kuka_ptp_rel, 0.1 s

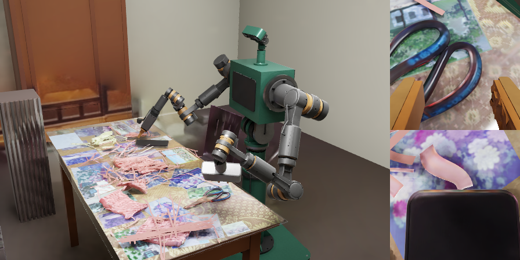R joints 140 -78 34 101 15 -111 -105, 524 -329 72, 52 -22 -83, -38 -92 0, 63. L joints -114 -63 97 -107 -90 121 70, 351 378 100, -35 -63 -70, -87 49 0, 27. Camera 942 1679 832, -32 -88 -34, -94 34 0

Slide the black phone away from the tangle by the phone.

R: PTP_REL {A1 0.08, A2 0.10, A3 -0.07, A4 -0.48, A5 0.12, A6 0.41, A7 -0.46}
R: GRIP(35.2)
L: GRIP(26.8)
